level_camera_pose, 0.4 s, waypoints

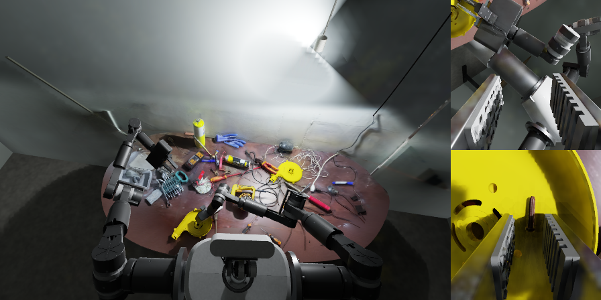R -93 1393 457, -28 96 3, 79 20 58, 19. L -249 1121 626, 73 31 -61, 59 -74 33, 32. Camera 1439, 2 83 55, 100 -2 0
R477848364472596503579520558019 L438780406573531439559426533032

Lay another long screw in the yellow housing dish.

R485826346472596503579521558018 L438780406573531439559427533031
